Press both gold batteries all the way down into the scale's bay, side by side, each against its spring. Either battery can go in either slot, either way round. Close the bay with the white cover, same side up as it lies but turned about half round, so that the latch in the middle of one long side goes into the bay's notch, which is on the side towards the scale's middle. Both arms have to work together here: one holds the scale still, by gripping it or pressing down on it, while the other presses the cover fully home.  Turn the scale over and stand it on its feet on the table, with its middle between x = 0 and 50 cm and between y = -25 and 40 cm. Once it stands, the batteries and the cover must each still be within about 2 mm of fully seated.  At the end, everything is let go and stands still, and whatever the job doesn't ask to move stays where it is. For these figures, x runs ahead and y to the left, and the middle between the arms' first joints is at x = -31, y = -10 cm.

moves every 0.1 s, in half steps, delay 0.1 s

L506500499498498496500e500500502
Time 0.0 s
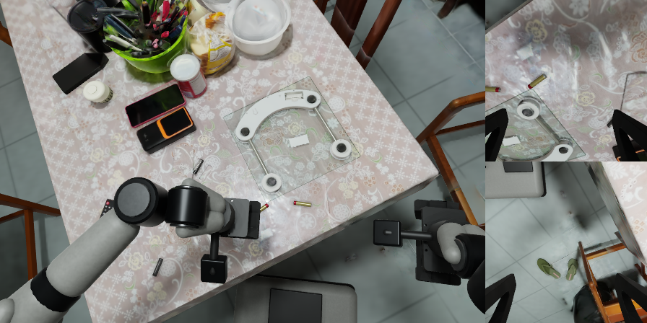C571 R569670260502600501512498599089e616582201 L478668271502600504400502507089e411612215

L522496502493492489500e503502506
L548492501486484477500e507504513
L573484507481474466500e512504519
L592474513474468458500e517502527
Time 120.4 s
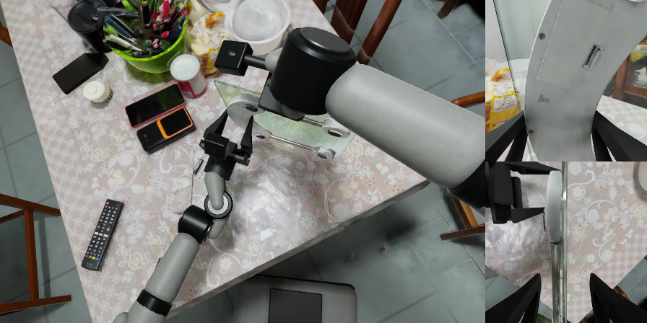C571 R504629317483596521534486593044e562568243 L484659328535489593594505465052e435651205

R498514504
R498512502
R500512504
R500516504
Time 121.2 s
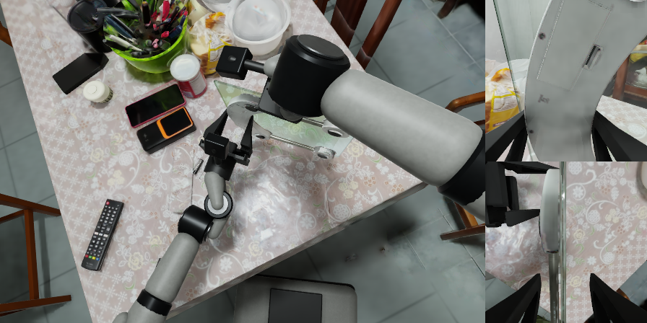C571 R504633318483596521534486593044e562571245 L484659328535489593594505465052e435651205

R500506502
R502504502502500500460
R502504502502500500460
R502504500500500500470
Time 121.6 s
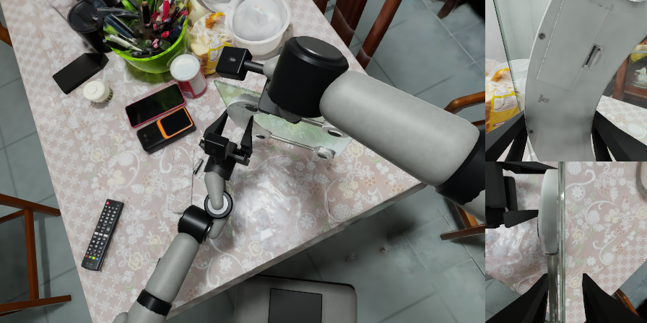C571 R504634318484596521534485593020e562571245 L484659328535489593594505465052e435651205

R500502500500500500491
hold
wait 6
R500496502 L502516496
R498492504 L499532494
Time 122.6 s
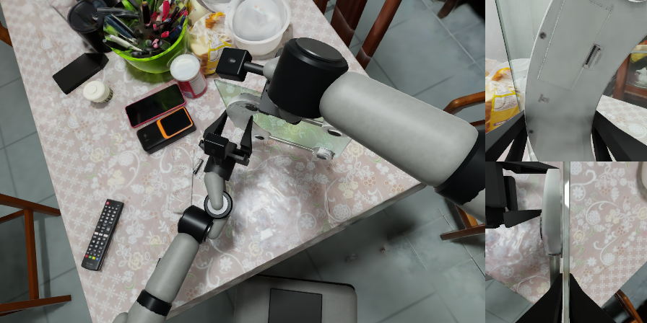C571 R503634318483596521534486593005e562572245 L484659328535489593594505466052e436652205

R500492504 L499530494
R500494502 L503528494e515514487
R502494502 L503526494494502501525e513512487
R500494502 L503526494494502501525
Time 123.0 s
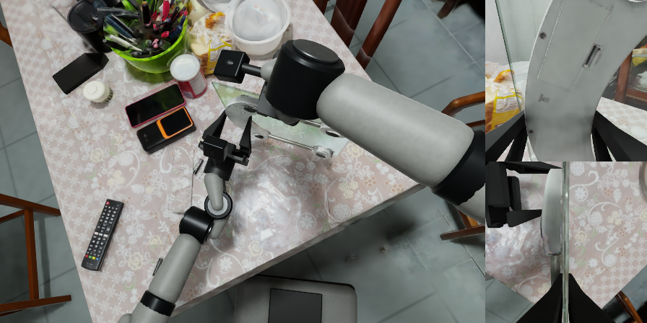C571 R503635318483597520533486593004e561572245 L483660328534486593594505466052e437653204

R500494502 L503526494494502503523
R496488502 L498540496490498505505
R496486502 L497540494490498503500
R494486503 L497534494492500503500
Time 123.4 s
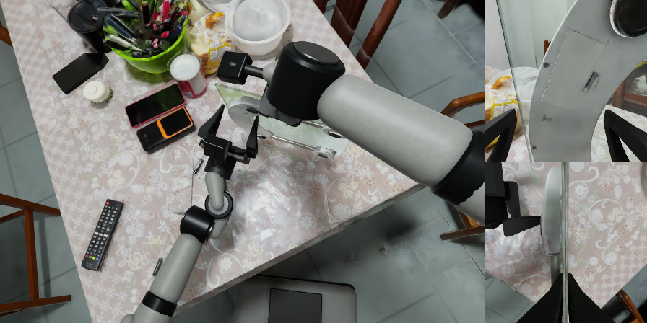C571 R504636318484597520534487593004e561572245 L484657327535483592594505465074e438653204

R496486504 L498522496
R498488504 L494518482
R496492502 L491514469
R499502494514496497497 L484514455
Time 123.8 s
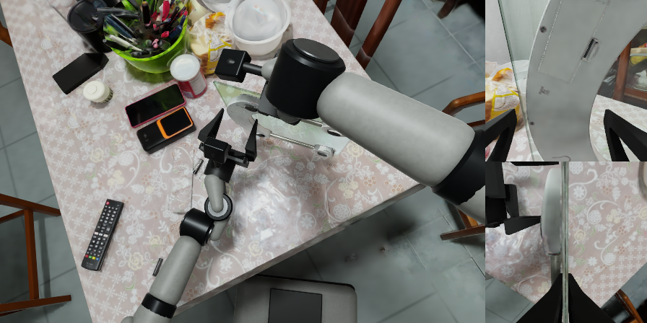C571 R503634318484597520534486593004e562572245 L483661326535487593594505465074e437654202

R503508486525494492497 L475508450e494508442
R511518485531494489497 L458498456e492506440
R519528486529494487497 L454500462
R529538491531494487497 L451498467
